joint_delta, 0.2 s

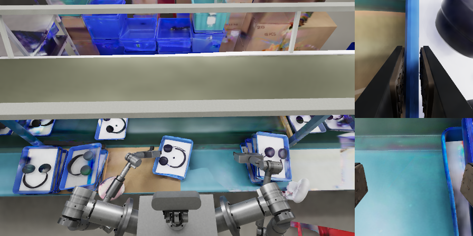R joints 84 -104 -59 -132 25 94 -6, 372 -433 180, 55 4 -83, 1 -100 -4, 78. L joints 80 115 -74 -99 -18 64 -24, 441 128 50, 39 -56 -73, -20 -83 52, 10. Camera -103 -1 1375, 54 -1 -84, -2 -100 0

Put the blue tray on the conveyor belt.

L500500499490503502498490
